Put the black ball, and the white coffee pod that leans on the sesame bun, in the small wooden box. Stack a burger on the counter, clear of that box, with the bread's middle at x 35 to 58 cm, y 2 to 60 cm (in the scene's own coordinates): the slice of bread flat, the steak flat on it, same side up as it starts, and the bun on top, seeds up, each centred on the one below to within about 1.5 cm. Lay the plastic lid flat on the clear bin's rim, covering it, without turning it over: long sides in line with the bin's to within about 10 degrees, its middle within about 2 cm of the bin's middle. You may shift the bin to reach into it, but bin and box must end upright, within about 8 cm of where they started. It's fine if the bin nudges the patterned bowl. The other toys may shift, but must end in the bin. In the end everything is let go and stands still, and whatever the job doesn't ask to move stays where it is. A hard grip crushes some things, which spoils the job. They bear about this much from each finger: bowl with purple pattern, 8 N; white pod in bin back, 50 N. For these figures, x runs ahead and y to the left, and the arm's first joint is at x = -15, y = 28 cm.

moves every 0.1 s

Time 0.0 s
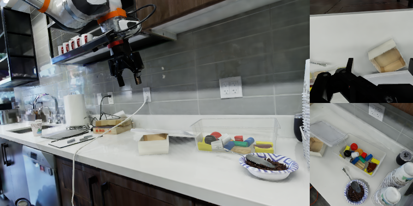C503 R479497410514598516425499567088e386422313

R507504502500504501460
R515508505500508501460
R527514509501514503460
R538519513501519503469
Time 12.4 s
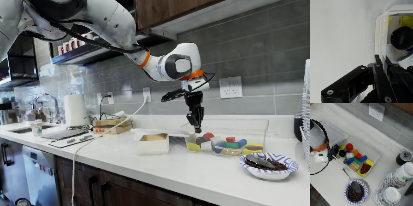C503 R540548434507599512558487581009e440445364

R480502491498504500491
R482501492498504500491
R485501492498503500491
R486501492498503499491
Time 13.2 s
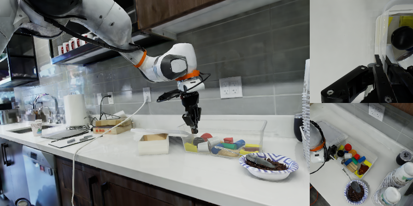C503 R536548433507599511560487579009e437442364

R495501494
R499501495
R501501497
R502501498
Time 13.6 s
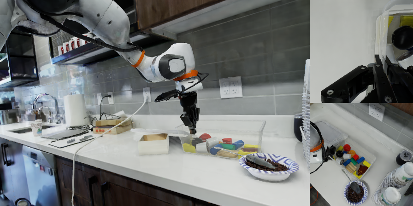C503 R535548432507599510560488579009e436441363

R503501499
R503501499
R503501499
R503501499
R503501500
R503501500
R503501500
R503501500500500500523
R502500500500500500523
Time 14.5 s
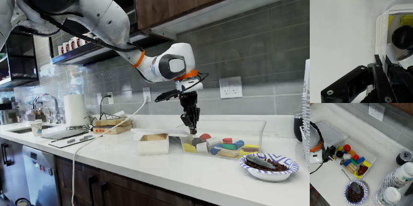C503 R535548431507599510560488579014e436441363

R501493500500500500526
R499487502500500500517
R499474505500499500512
R499461506
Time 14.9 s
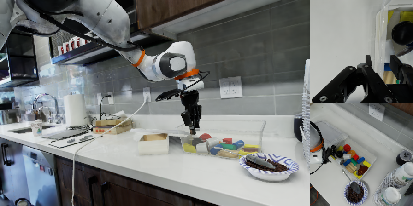C503 R537546430508599509560488579038e436441363

R503459511498492498515
R508462516495486495512
R511474521493481493509
R513486524492478493500
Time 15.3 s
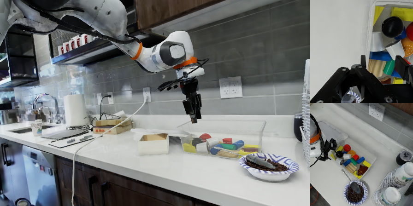C503 R539536432513599506553488584052e435440362

R515494526491477493500
R518499527491476493500
R519501527491477493500
R517501525492479493500
